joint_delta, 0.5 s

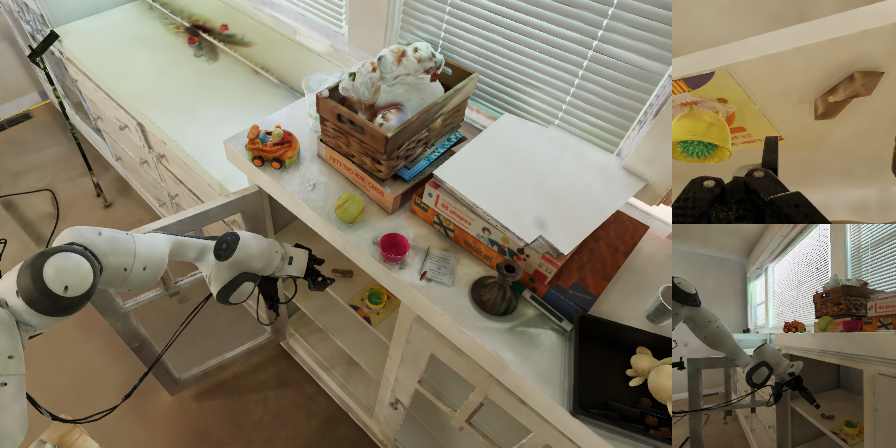R joints 50 69 -44 -100 63 180 9, 743 -4 82, 58 -37 -72, 55 83 1, 63. Camera 204 -373 1081, 54 34 -77, 53 -85 0

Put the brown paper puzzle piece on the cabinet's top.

R597651354552479364725501
